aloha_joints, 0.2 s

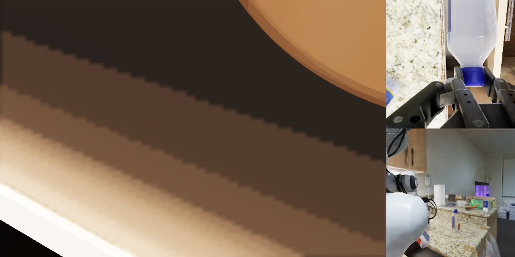R joints 37 -11 11 -149 0 138 -40, 292 309 117, 2 -4 -100, -100 3 -2, 30. Camera -23 871 741, 40 -67 -63, -86 -51 0
[0.638, -0.195, 0.193, -2.597, -0.006, 2.402, -0.690, 0.34]

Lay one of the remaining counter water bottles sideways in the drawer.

[0.639, -0.112, 0.270, -2.526, -0.137, 2.331, -0.510, 0.00]
